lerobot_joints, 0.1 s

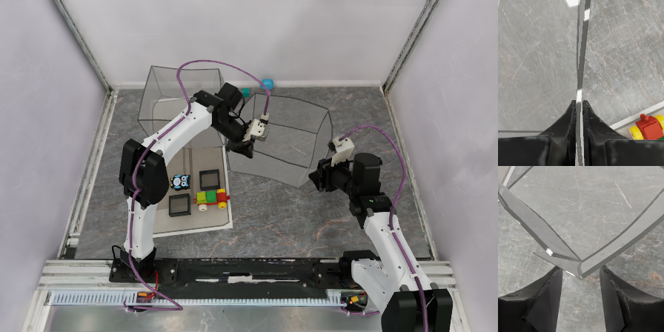R joints 5 51 31 -11 -25 -4, 275 -208 147, 73 50 -46, 48 -86 -17, 38. L joints -31 120 109 -65 44 69, 336 -7 144, -21 -69 -69, -96 27 2, 4. Camera -167 -24 966, 49 2 -87, 3 -100 -1
{"right_j1.pos": 4.8, "right_j2.pos": 51.1, "right_j3.pos": 31.0, "right_j4.pos": -10.8, "right_j5.pos": -25.4, "right_j6.pos": -3.7, "right_grip.pos": 44, "left_j1.pos": -31.1, "left_j2.pos": 120.0, "left_j3.pos": 109.5, "left_j4.pos": -64.6, "left_j5.pos": 44.3, "left_j6.pos": 68.7, "left_grip.pos": 5}

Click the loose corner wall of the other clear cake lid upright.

{"right_j1.pos": 5.2, "right_j2.pos": 50.5, "right_j3.pos": 31.3, "right_j4.pos": -7.9, "right_j5.pos": -24.0, "right_j6.pos": -3.3, "right_grip.pos": 45, "left_j1.pos": -31.1, "left_j2.pos": 120.0, "left_j3.pos": 109.5, "left_j4.pos": -64.6, "left_j5.pos": 44.3, "left_j6.pos": 68.7, "left_grip.pos": 0}
